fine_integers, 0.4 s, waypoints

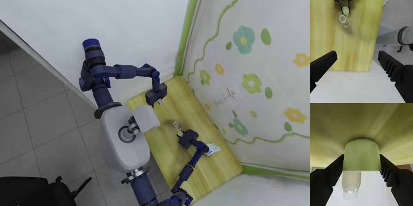R 402 -83 24, -24 68 -70, -94 -33 0, 46. L 298 156 346, -9 -24 -97, -98 -17 13, 66. Camera 117 -168 1429, 15 29 -95, 89 -46 0
40250,-8348,2361,-20739,14719,8747,4570,29845,15565,34649,22222,-18496,1305,6648

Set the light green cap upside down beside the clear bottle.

40274,-8361,2409,-20836,14730,8662,6584,29846,15571,34650,22232,-18483,1302,6508
